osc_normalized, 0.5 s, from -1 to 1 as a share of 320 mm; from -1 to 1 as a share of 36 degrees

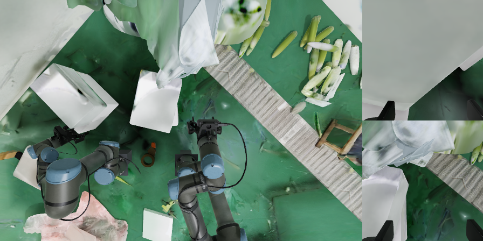R 375 -312 684, 49 1 -87, 1 -100 -1, 88. L 268 440 309, 36 -59 -72, -59 -74 32, 87. Camera 452 -213 1565, -10 0 -99, 1 -100 0

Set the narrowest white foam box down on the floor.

[0.000, 0.000, 0.000, 0.000, 0.000, 0.000, -1.00, 0.006, -0.014, 0.000, 0.004, -0.008, 0.021, -1.00]
